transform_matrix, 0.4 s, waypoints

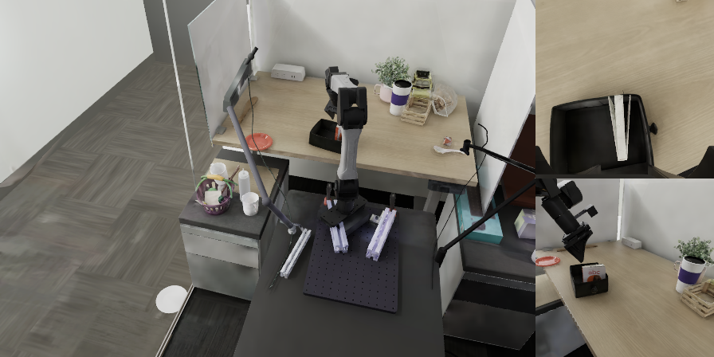R 302 -277 373, 12 -56 -82, -98 -21 0, 50. Camera -665 928 1354, 58 -48 -66, -65 -76 -1
matrix: 0.177 -0.977 0.118 0.302 -0.804 -0.213 -0.556 -0.277 0.568 0.003 -0.823 0.373; gripper: 0.050

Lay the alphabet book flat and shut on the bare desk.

matrix: 0.228 -0.963 0.146 0.319 -0.790 -0.271 -0.550 -0.323 0.569 0.010 -0.822 0.306; gripper: 0.045
